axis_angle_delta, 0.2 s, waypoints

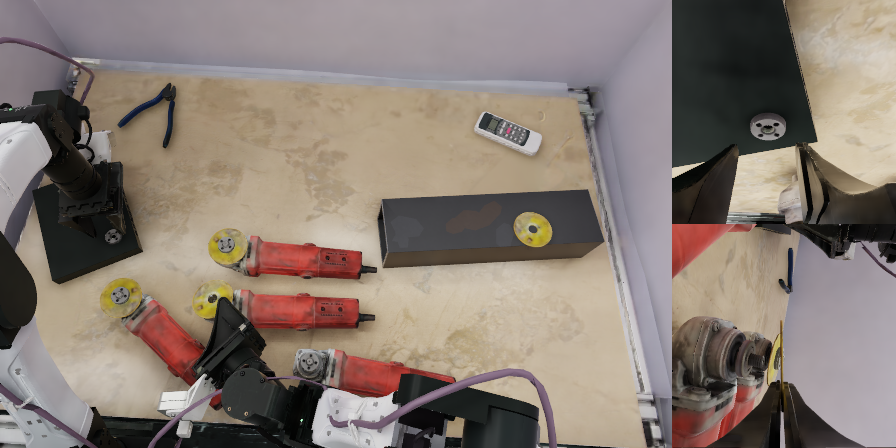R 216 142 107, 66 71 -25, 17 19 97, 1. L 368 371 61, 0 0 -100, 18 -98 0, 46. Camera 42 -24 822, 41 -1 -91, 3 -100 2

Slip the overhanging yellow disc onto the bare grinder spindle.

right position: -0.1 0.0 -1.0; rotation: -0.94 0.30 0.16 0.9; gripper: 0.0
left position: 0.0 0.0 -0.1; rotation: 0.45 0.78 -0.43 0.3; gripper: 4.6
